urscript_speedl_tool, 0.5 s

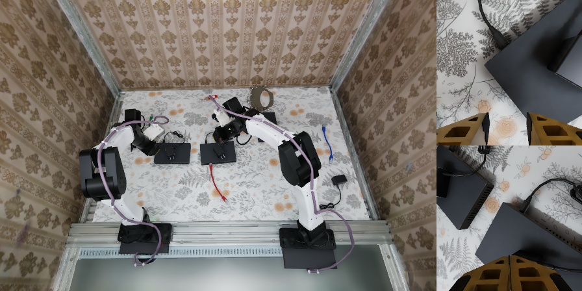R -33 874 543, -59 80 12, 70 42 57, 0. L -317 909 523, 12 96 26, 79 7 -62, 31. Camera 975, -2 86 50, 100 3 0

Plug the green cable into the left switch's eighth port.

speedl(in_tool([0.056, -0.032, 0.069, 0.11, 0.08, 0.00]), a=5) # right
rq_move(255) # right
speedl(in_tool([0.075, -0.088, 0.035, 0.16, 0.27, -0.35]), a=5) # left
rq_move(173) # left
